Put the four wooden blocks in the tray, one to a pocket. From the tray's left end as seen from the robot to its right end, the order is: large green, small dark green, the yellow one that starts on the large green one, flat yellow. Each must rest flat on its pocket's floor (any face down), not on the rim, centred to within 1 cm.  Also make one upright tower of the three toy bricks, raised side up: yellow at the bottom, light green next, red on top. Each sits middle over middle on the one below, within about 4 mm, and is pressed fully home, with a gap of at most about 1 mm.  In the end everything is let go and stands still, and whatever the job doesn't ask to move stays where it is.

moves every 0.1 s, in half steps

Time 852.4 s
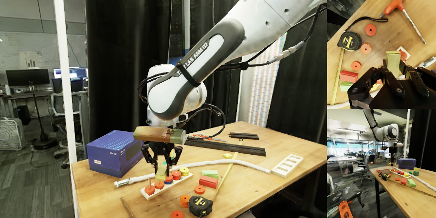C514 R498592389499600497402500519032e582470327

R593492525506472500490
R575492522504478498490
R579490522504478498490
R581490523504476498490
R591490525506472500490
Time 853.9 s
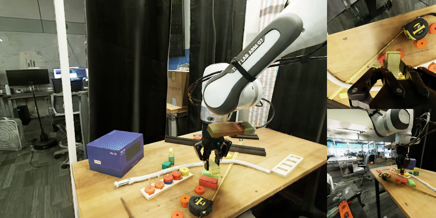C514 R541593397500600497403499475032e603464319

R579488526506476500490
R592490531506472498490
R573488528506478498490
R575492528504478498490
R577496528504474498490
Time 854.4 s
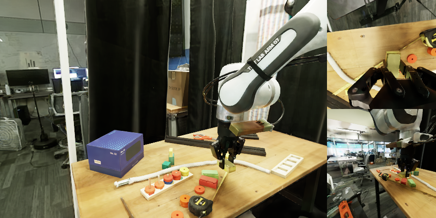C514 R554593399500600497407499463032e608464316

R590502531504472498490
R572500530506478498490
R572510530506478498490
R572518530506474498490
R582528531506472498490
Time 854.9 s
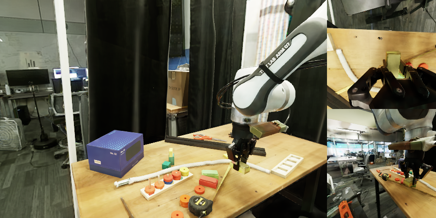C514 R568597401499600498415498447032e612464316

R566522530504478498490
R550534529504480496490
R534542528504480496490
R526550530504480496490
R524550529504484496490
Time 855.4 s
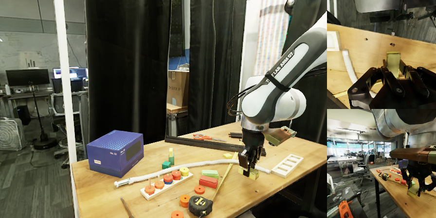C514 R576602402499600499422498437032e612464317

R520544529502488496490
R516536529502490496490
R510526529502492498490
R506520528
R502518528
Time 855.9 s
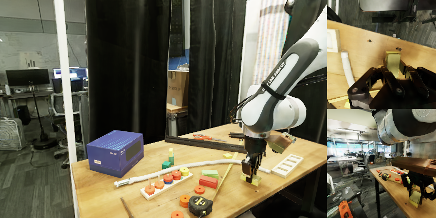C514 R578609402500600499427499432032e608465323

R503520526
R501516526
R501516526
R501514526
R501510526
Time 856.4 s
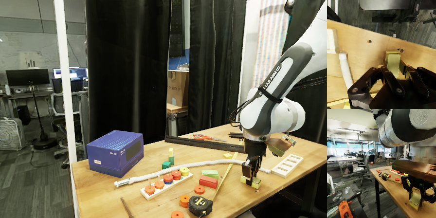C514 R579612403500600499427499431032e606465325

R501508526
R499504526
R499502526
R499500526
R499500526
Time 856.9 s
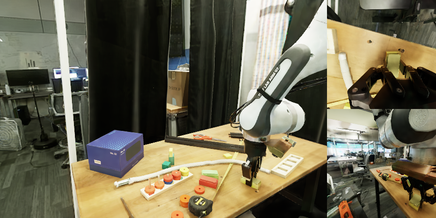C514 R579613403500600499427499431032e605465325

R499500524
R499500520
R499500514
R500500508
hold
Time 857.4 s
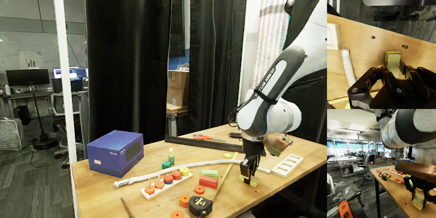C514 R579613406500600500427500432032e603466327

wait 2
R500498496
R500498496
R500498496
R500498496
R500498496
R500498496
R500498496
R500498496500500500522
R500498496500500500522
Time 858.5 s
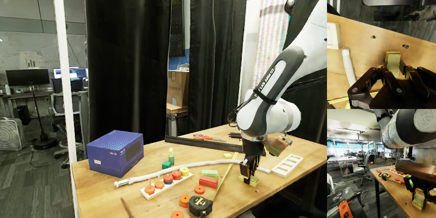C514 R579613406500600500427500432032e603466327

R500498496500500500522
R500498496500500500516
R500498496500500500508
R500498496
R500498496
R500498496
hold
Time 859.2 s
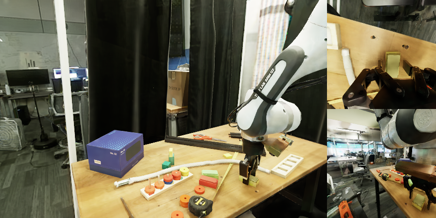C514 R579613406500600500427500432054e603466327

hold
hold
hold
R502480500
R502460500
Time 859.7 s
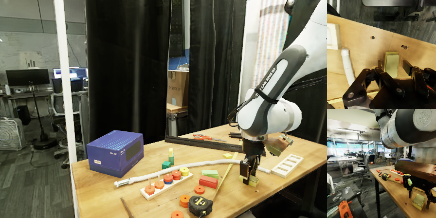C514 R578612405500600500428500431054e605466326

R496436504500516500529
R489418509500532500529
R471418516502544500526
R455426523502548500518
R438446529500550498510
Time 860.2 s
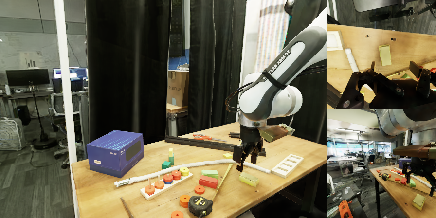C514 R574599406499600500416499446082e611464318

R428464532500550496500
R422482536498552496500
R416496537498552496500
R412510539496552498500
R408520541496552498500
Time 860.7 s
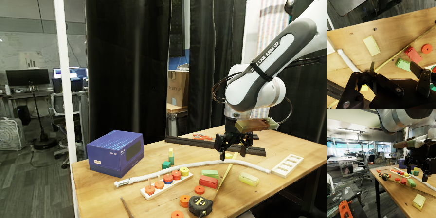C514 R561593410499600501403499474083e608464319

R428524534496538498500
R432530534496536498500
R438532531496534498500
R438530531496534498500
R449528525496526498500
